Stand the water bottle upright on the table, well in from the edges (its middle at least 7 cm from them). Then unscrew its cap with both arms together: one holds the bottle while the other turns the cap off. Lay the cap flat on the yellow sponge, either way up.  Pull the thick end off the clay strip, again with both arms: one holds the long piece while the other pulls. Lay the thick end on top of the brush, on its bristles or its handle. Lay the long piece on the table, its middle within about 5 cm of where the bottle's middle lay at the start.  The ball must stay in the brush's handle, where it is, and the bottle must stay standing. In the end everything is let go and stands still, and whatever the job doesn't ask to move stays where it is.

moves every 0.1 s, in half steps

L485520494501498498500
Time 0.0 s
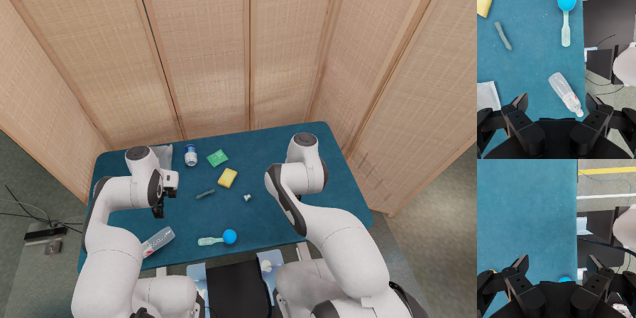C555 R543746371499600497510497401085e557658256 L421744360498600496507496400085e433657245

L472542488499494498500
L456566479498488493500
L444584476499482489500
L452576480498486491500
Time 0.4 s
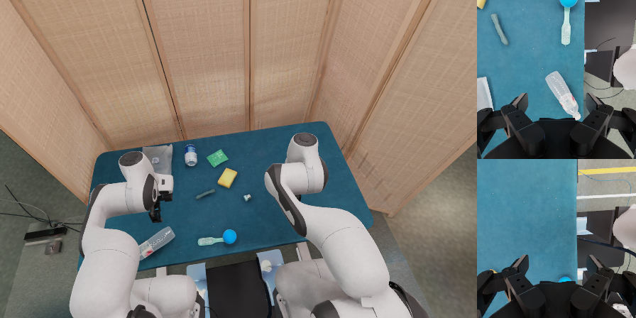C555 R543746371499600497510497401085e557658256 L416751357502600495513495401085e432657245

L452578480497480487500
L451580482496474484500
L458568486496476484500
L456574486495472480500
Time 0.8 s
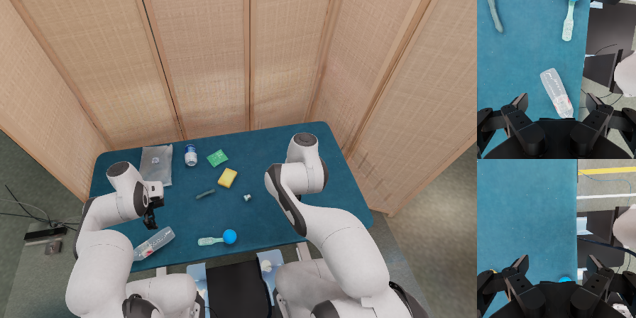C555 R543746371499600497510497401085e557658256 L409760354509599494525492403085e432656249

L456580486496470478500
L464570488497474482500
L459578484495472480500
L457582484495470480500
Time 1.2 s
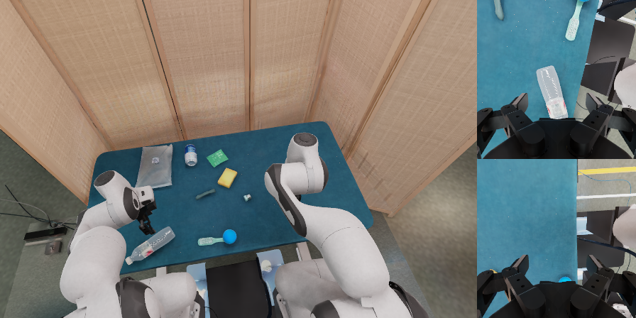C555 R543746371499600497510497401085e557658256 L403769351519598494538487408085e430653255

L462570487497474482500
L457578484495472482500
L453582483495470480500
L459572484497474482500
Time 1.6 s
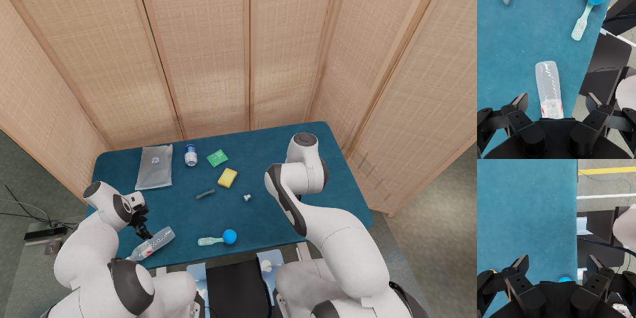C555 R543746371499600497510497401085e557658256 L398778349529595496550481415085e426651263

L457572484496480486500
L458566486497484489500
L461560491496486491500
L463554492498488493500
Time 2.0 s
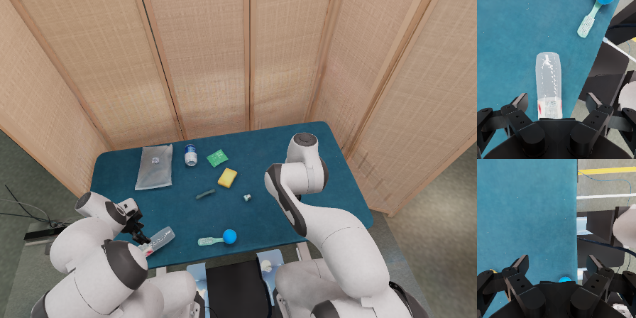C555 R543746371499600497510497401085e557658256 L393785346536593498556477421085e423650271

L470540496497494495500
L474536497
L476532497499498498500
L476532497
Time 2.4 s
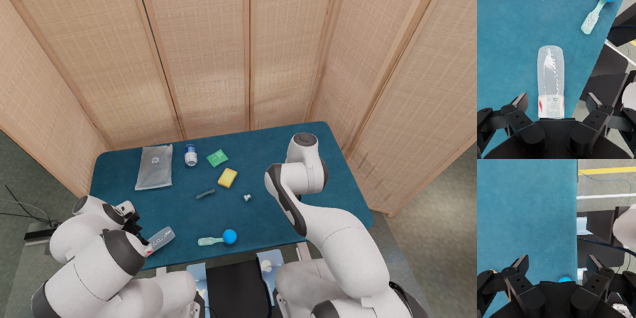C555 R543746371499600497510497401085e557658256 L391789346537593498558475422085e420650277

L476532495
L478530496500498500500
L478530496
L478528496501498498500
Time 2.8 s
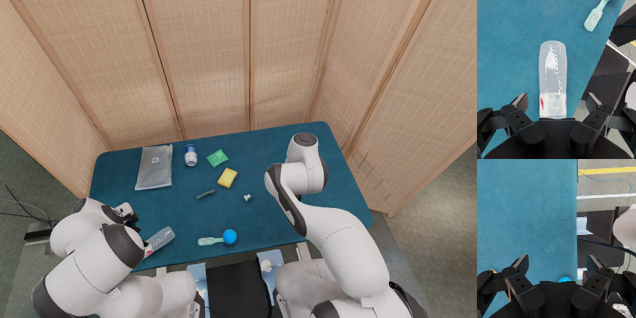C555 R543746371499600497510497401085e557658256 L389792345538593499559475423085e419650280

L482524497
L484520498
L486516498
L488514499
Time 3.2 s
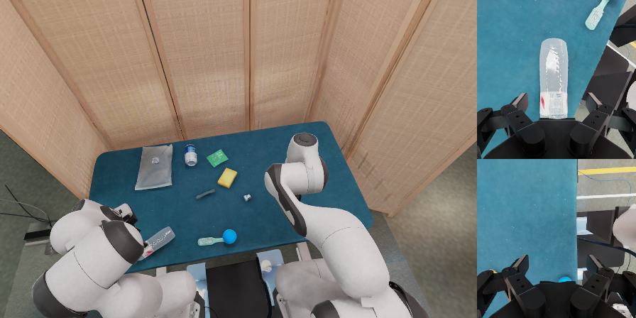C555 R543746371499600497510497401085e557658256 L388793345539592499559474423085e418650282

L490514499
L492512500
L494510498
L496506499
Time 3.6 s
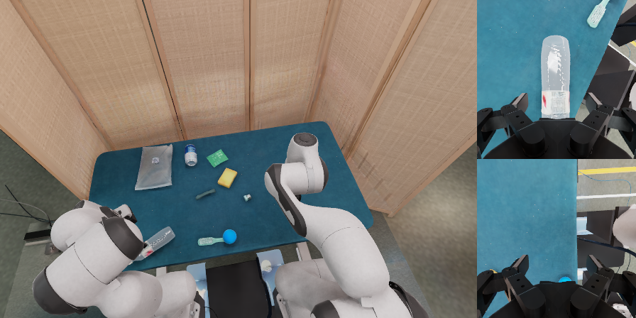C555 R543746371499600497510497401085e557658256 L387794345539592499559474423085e418651284

hold
hold
hold
L502496501
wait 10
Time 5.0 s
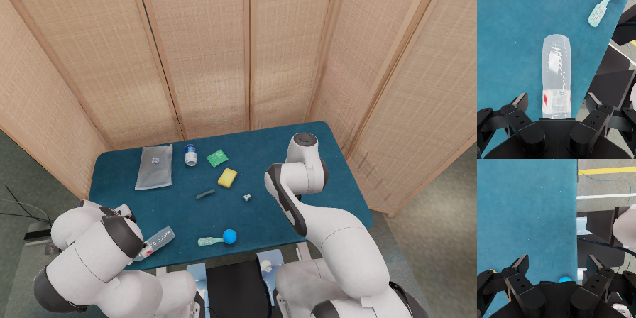C555 R543746371499600497510497401085e557658256 L387795345538592499559475423085e418651285

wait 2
L503500497
L503500497
L511526497
L518552497
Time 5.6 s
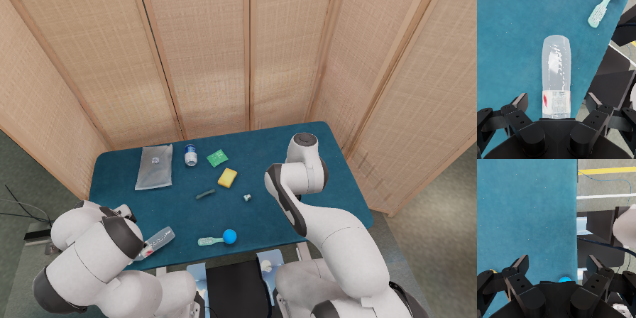C555 R543746371499600497510497401085e557658256 L387795345539592500559475423085e417651285

L526576497
L528594497
L527600499495504505500
L523598498493506504500
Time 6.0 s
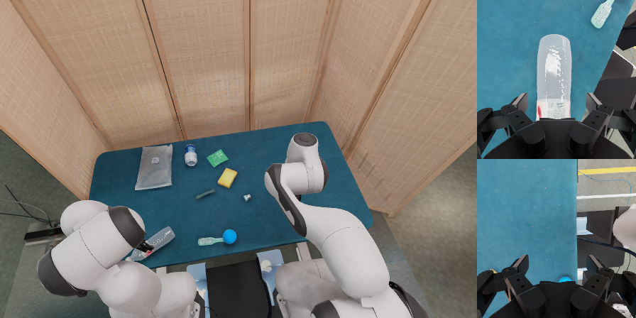C555 R543746371499600497510497401085e557658256 L393804344540591502560475424085e416652293

L513578499492506506500
L504560501495506505500
L495540505496504505500
L492528508499504504500
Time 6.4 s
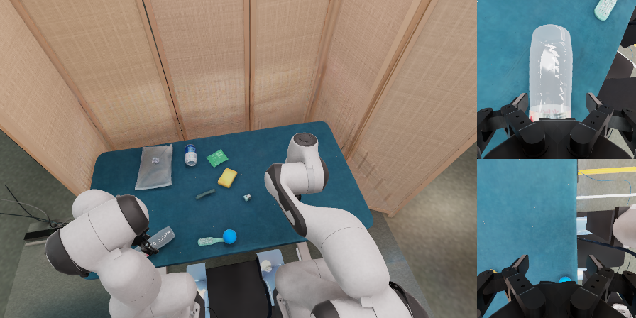C555 R543746371499600497510497401085e557658256 L395811343540592500560474424085e415654302

L489520509499504504460
L490516512499504504460
L491516510499504504460
L491516510499504504460
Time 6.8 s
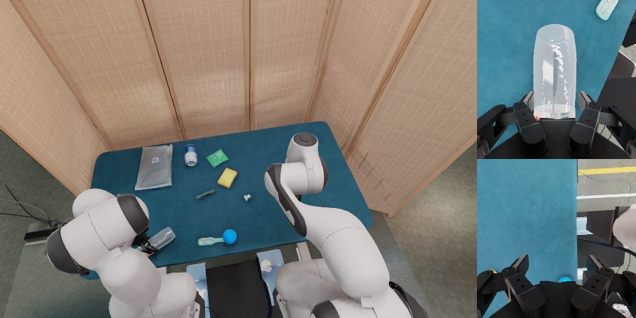C555 R543746371499600497510497401085e557658256 L395811344540592500560474424059e415654303

L494516507497504503460
L495516505497504503460
L495516505497502503460
L495516505497502503460
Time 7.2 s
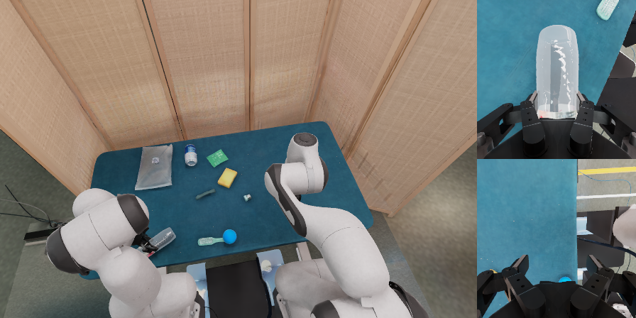C555 R543746371499600497510497401085e557658256 L395811344540592500559475424050e415654303

L495516505497502503460
L495516505497502503460
L495516505
L495516505
L495516505
L495516505
L494490513
L492462521
L491434531489496503490
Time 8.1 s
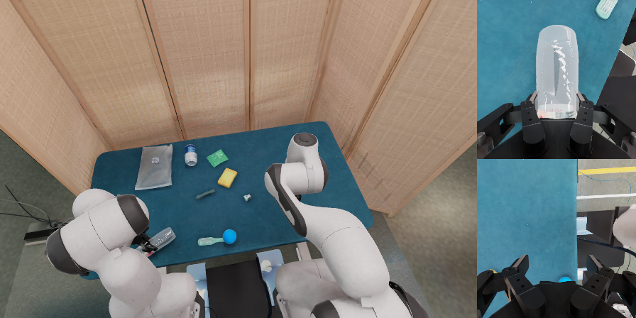C555 R543746371499600497510497401085e557658256 L394811344538592498559474423049e416654302

L494410538481486501490
L498410537484484498490
L508398538480476498490
L516392531472470496490
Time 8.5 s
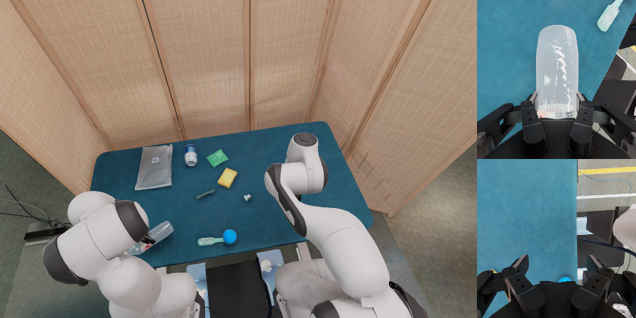C555 R543746371499600497510497401085e557658256 L393803349538592493562469428049e417653297

L516408523474474497490
L532408528471472498490
L544412527465470499490
L542426520469476500490
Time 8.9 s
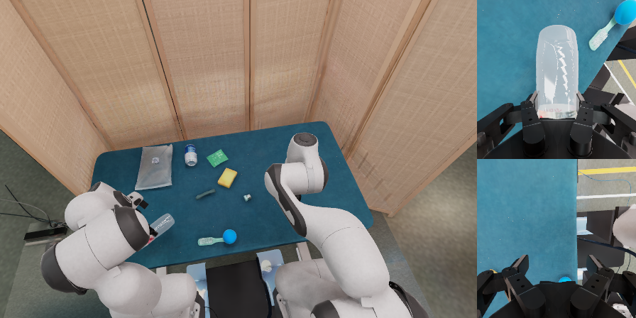C555 R543746371499600497510497401085e557658256 L398792353541590484571457444049e419652292

L556432522466474501490
L565440520464472502490
L556448514468476502490
L565456514466474501490
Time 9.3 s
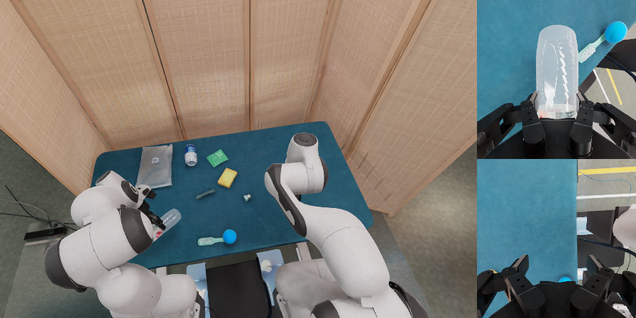C555 R543746371499600497510497401085e557658256 L406788356543587476576451458049e420651293

L573462514465470500490
L561468513469472500490
L570472517465472499490
L576474519461470499490
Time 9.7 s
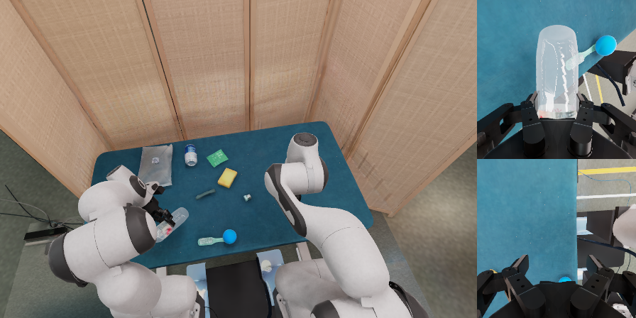C555 R543746371499600497510497401085e557658256 L418786358547583469581446477049e422652295

L564476518467474499490
L569478519465472499490
L578476520461470499490
L562474515465474499490
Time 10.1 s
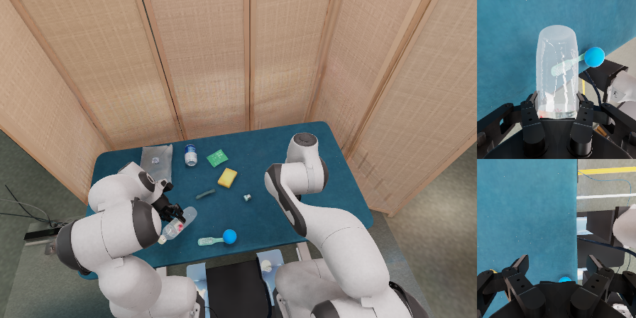C555 R543746371499600497510497401085e557658256 L429786360552577463582443496049e423653301

L569474519463474498490
L577474522461470499490
L564472518465474499490
L571472520463474498490
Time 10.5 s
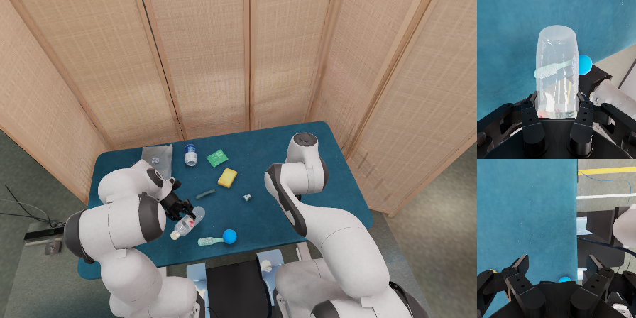C555 R543746371499600497510497401085e557658256 L438786362556572459581443513049e424654305

L578472520461470499490
L565472518465476499490
L572472518463474498490
L580470520459472499490
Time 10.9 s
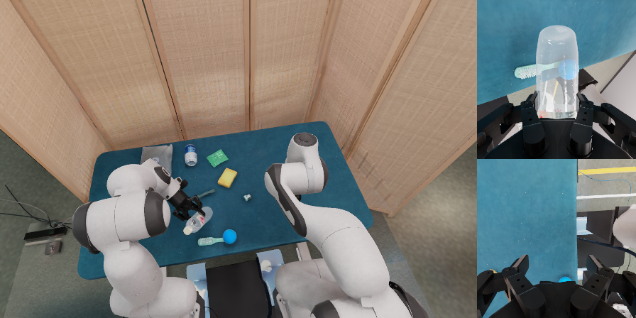C555 R543746371499600497510497401085e557658256 L450786364563565456578447533049e426656311

L565468518465476499490
L571468520463476498490
L580468520459472497490
L565468518466476497490
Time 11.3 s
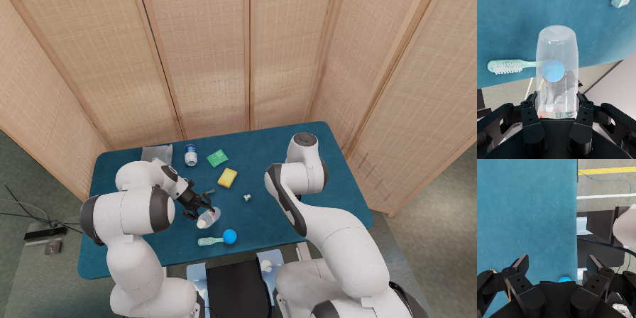C555 R543746371499600497510497401085e557658256 L459785366568559455573452549049e427658315

R477500502500502500500 L572468518461476497490
R453498506500506500500 L580468520459474497490
R449498504500506500500 L567466519464478496490
R428498507500514500500 L574466519462476496490
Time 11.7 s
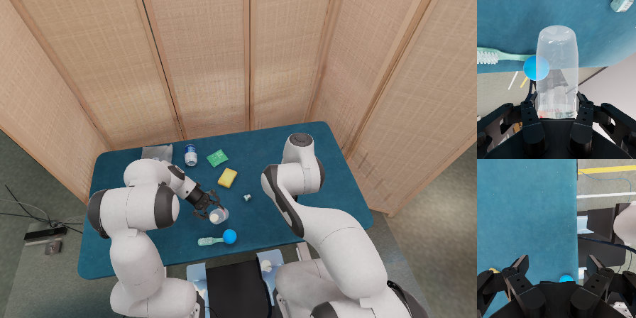C555 R539745371500600497508497400085e557658256 L471786368574551456565461566049e429661319

R416498510500522500500 L581466521459474497490
R428500513499520502500 L567464519466478497490
R421502515499530502500 L574464519462476496490
R417502516499538502500 L581466523460474495490
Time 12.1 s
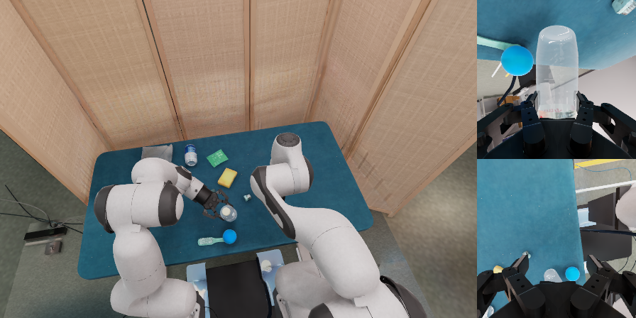C555 R531744371500600498499498400085e556658257 L481785370579545458557471577049e431662322

R427504515499534502500 L567466519464478496490
R421502515499538502500 L573472520462478496490
R413502515499544502500 L579476522458474494490
R428502513499536502500 L562476522466478495490
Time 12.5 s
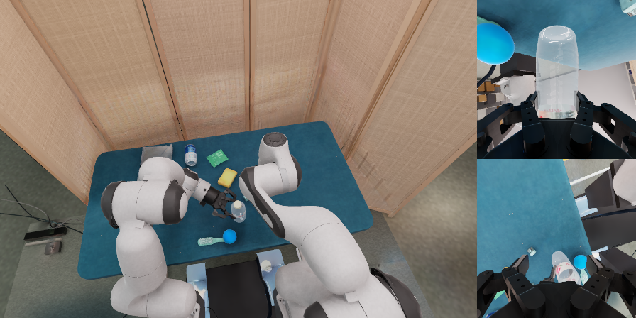C555 R519744372500600499478499402085e553656260 L493786372586536463544485589049e434665326

R421506515498540499500 L555494519468480495490
R417508516499546502500 L547512519468480497490
R410522518499552502500 L532526519473484499490
R410534518499556502500 L520536516482490499490
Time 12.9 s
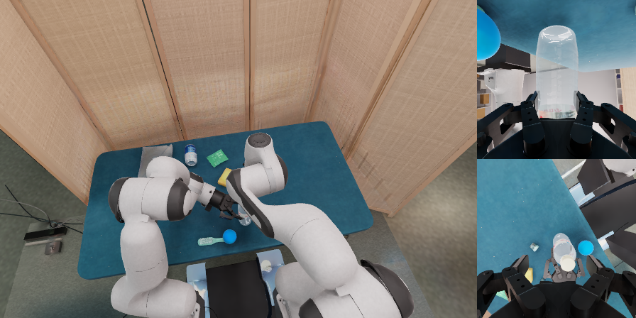C555 R508744373500600501457501410085e550655263 L499791373589531467536496593049e435668330

R424552518498550501500 L513528514488496499490
R439564516498544501500 L508514515492498498490
R461552514498530501500 L506502516
R476552512497522503500 L504502514
